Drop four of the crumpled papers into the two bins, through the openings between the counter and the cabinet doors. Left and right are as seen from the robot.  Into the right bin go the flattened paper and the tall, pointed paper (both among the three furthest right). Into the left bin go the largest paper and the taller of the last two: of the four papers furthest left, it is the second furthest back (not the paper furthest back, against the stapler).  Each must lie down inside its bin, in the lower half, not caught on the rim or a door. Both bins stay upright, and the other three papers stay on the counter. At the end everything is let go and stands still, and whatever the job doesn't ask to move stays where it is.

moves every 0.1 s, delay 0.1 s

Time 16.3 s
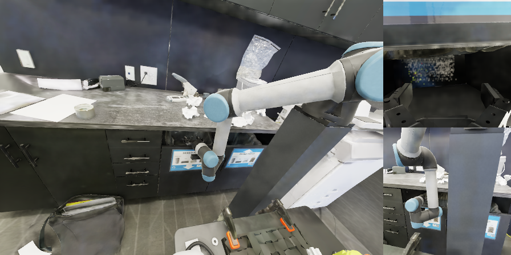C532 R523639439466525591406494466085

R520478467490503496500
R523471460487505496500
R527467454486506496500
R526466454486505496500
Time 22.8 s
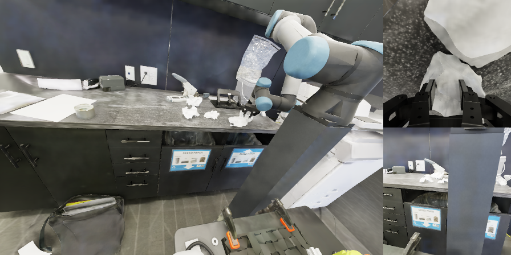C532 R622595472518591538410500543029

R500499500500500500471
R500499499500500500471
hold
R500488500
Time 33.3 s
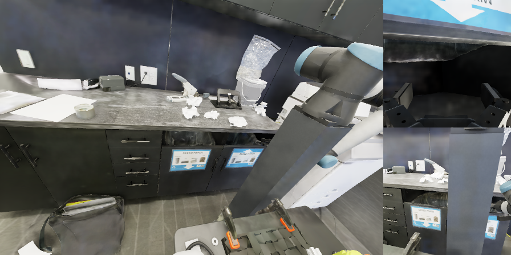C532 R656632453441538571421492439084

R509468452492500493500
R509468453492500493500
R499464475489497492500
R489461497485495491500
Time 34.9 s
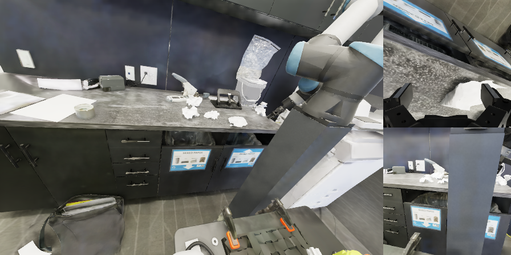C532 R643581444457589516431479431084

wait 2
R496501502
R488503508500495498500
R476507516501490495500
R462509523503486492500
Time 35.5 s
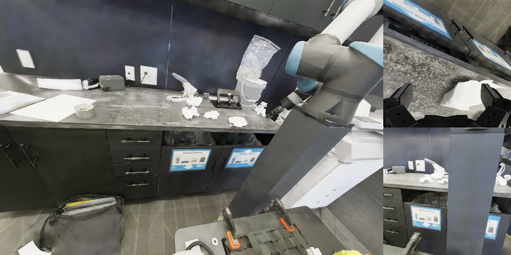C532 R640581446458590515433480428084

R451510526504484491500
R442509525505483491500
R438509522506483492500
R440507516507485494500
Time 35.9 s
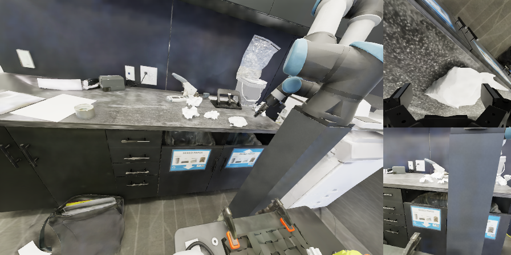C532 R622585455465593512448491415084

R449505511506488496500
R466503505504492497500
R485502502502497499500
R497502501
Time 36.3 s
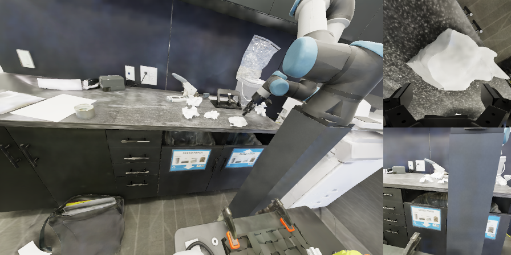C532 R605586458468594514460500408084

hold
hold
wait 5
R498506499499498499500
R497511498499496499500
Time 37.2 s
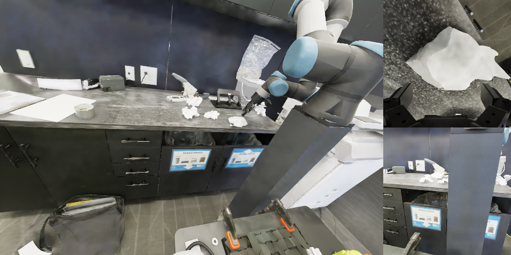C532 R605587458468594514460500408084

R496513498500495500500
R497514499500497500500
R497515500
R498514500500499500500
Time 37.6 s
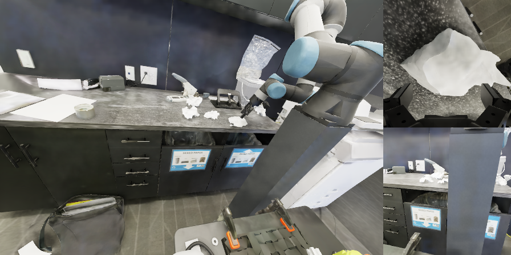C532 R603591458468594512464500407084

R499511500
R499510500
R499511500
R499511500
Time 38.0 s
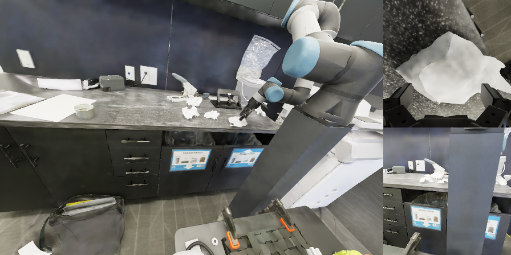C532 R603596458468594512465500406084

R499511501
R499511501
R498511500
R498511500
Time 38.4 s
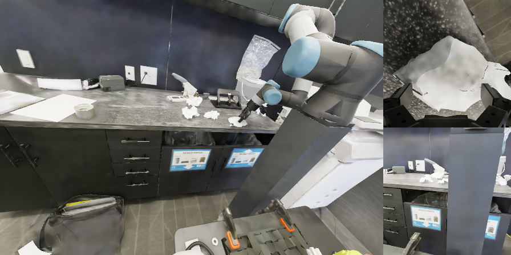C532 R603600458468594512465500406084

R499506500
R500503500
R500499499500500500460
R500499500500500500460
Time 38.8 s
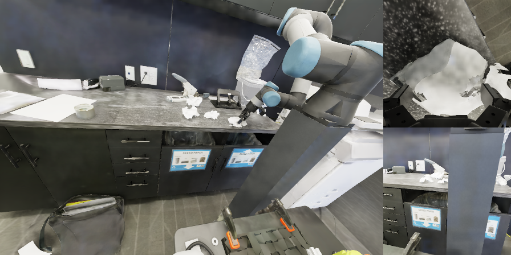C532 R603602458468594512465500406083

R500498500500500500460
R500499499499500500460
R501496499499500500460
R500498498499500500460
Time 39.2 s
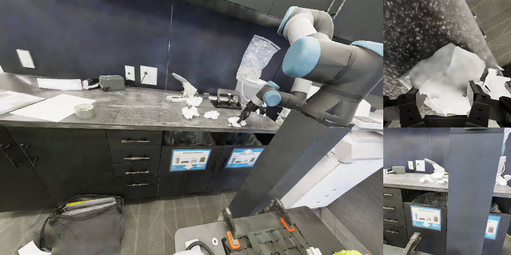C532 R603601458468594512465500406051

R501497499499500500460
R501498500500500500460
R501498500500500500460
R500498500500500500460
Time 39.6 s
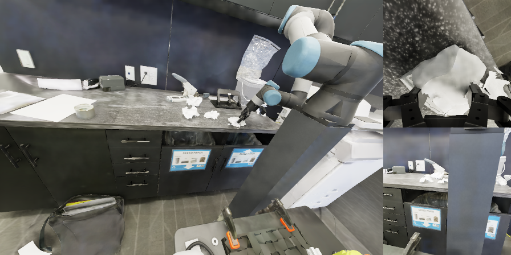C532 R603600458468594512465500406047

R500498500500500500460
hold
R500489500
R500479500
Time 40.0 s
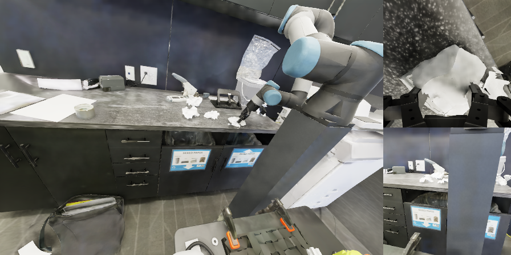C532 R603600458468594512465500406047

R506465502502500502490
R512459504504501504490
R525460506509503508490
R534466508512504511490
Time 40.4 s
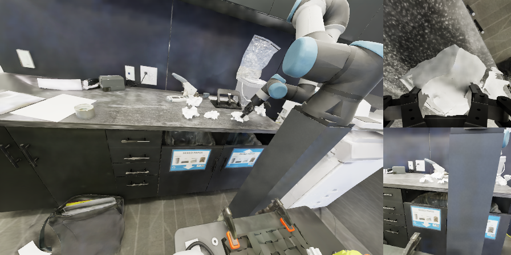C532 R606588458465592515464502407047

R541470508514504512490
R542469508514504512490
R541469508514504512490
R541469509514504513490
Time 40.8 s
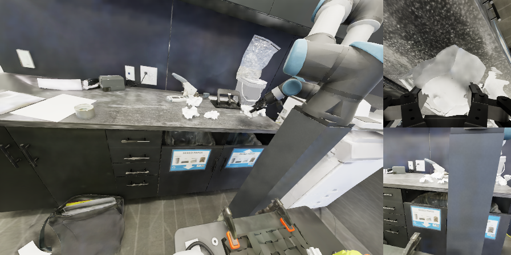C532 R620576461453582532458511410047

R541469508514504512490
R542469508514505512490
R542469508513505512490
R542469508513504512490
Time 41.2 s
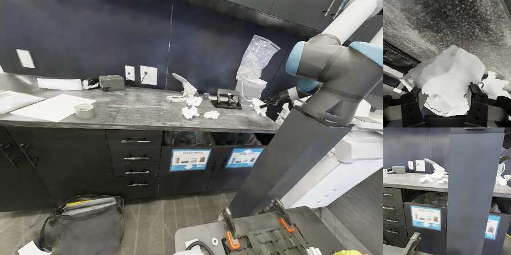C532 R635565464443567548451519415047

R527479506509502507490
R512491503504501502490
hold
hold
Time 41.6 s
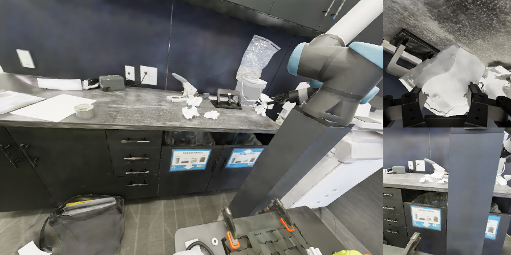C532 R644559466439557555447523418046

hold
hold
R505504498500501501490
R518515492498504501490
R535532482496507502490
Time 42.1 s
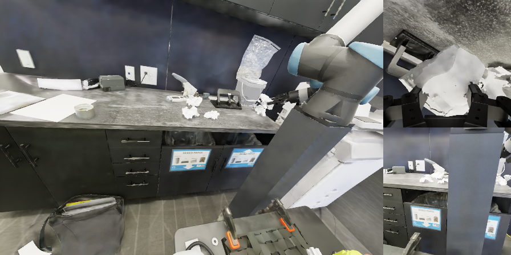C532 R645560466439557556446522419046

R548549471494510504490
R553562459494512506490
R550569449494513508490
R540571442495513509490
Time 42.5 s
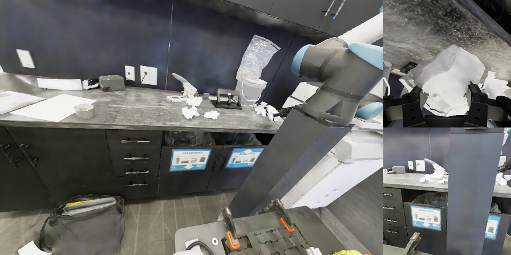C532 R662578454444558559435513425046

R527570442496513510490
R513565446498513510490
R501557454500512510490
R494545464502510508490
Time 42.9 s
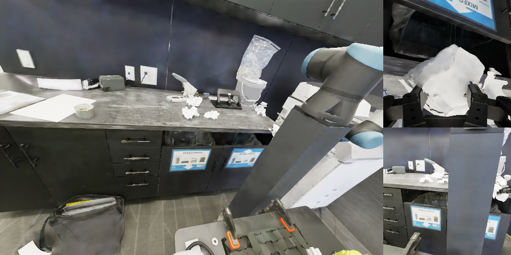C532 R671603434447554566423502437046

R491534475503507506490
R493520486502505504490
R496509494501502502490
R499502499
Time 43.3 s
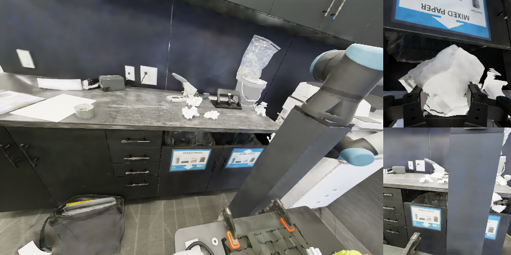C532 R669614425450548572417497444046

hold
hold
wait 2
R498505504
R497509508
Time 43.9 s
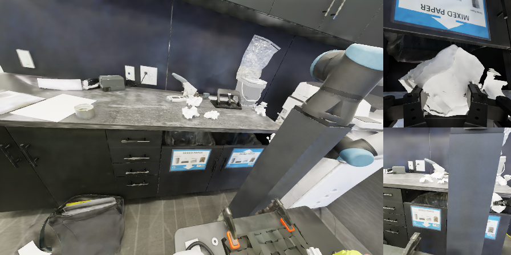C532 R669615425450548572417497444046

R496511512
R497511512
R497511512
R497511511
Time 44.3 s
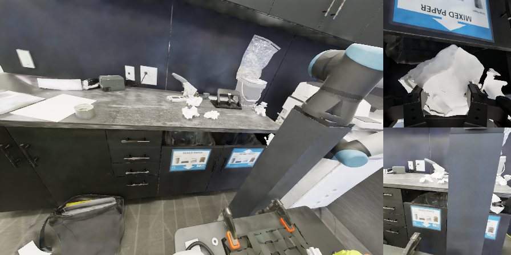C532 R668619430450548572417497444045

R496511512
R496511512
R497511512501500501490
R497511511
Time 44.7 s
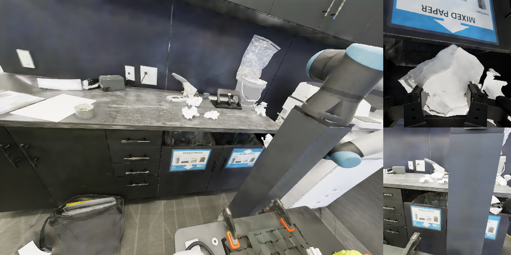C532 R667623434450548572417497444045

R497511512
R496511512
R496511512
R496511511
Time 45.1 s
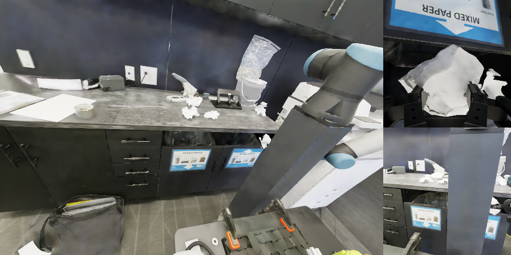C532 R666626438449547572417497444045

R496511512
R497511512
R496509513501500502490
R496507514501500503490
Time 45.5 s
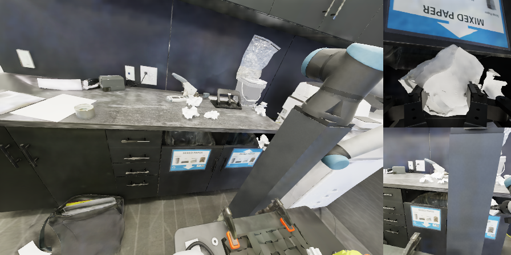C532 R665630442449547572417497444045

R495505515502500504490
R496505514501500503490
R496503514502501504490
R495502515502501505490
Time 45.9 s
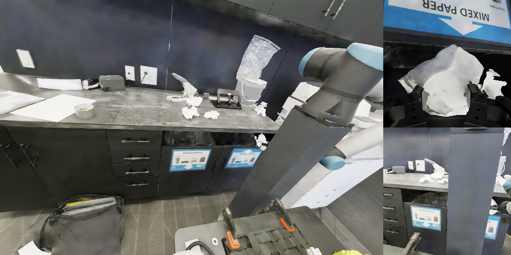C532 R663632447447543573417494444045

R495502516502501506490
R495502516502500505490
R495502516502500505490
R495501516503501505490
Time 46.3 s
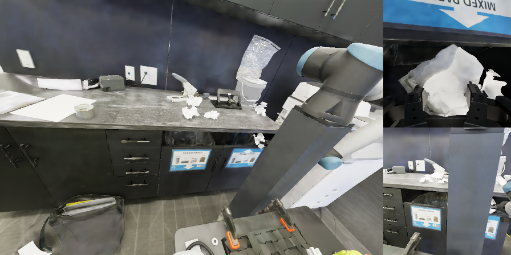C532 R662633453445538575417491444045

R495502516502501506490
R495502515502501505490
R495502515502500505490
R495501516503501505490
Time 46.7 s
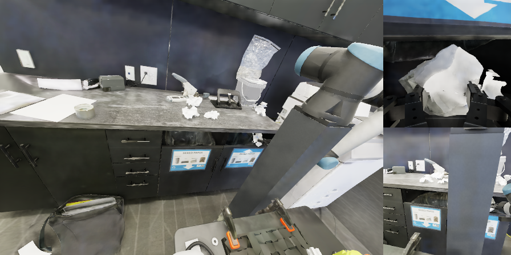C532 R660633458444532576418487445045

R495501516502501506490
R495502516502501506490
R495503515501501505490
R495504515501502504490
